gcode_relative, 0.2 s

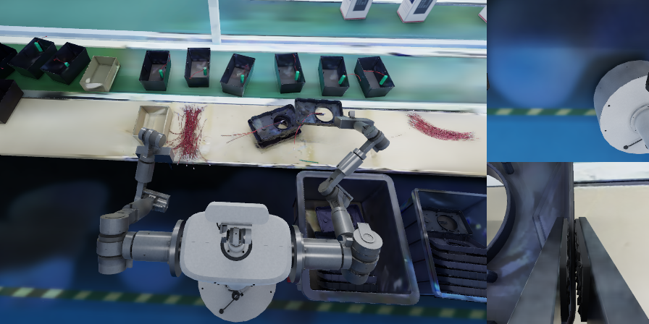R 757 -534 151, 74 5 -67, 2 -100 -5, 2. L 482 430 25, 0 0 -100, 0 -100 0, 94. Camera -149 -14 1324, 46 1 -89, 4 -100 1

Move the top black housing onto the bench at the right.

T1 G91 G1 X-14.7 Y-65.0 Z-8.7 A0.9 B-0.6 C-5.1 S0.0
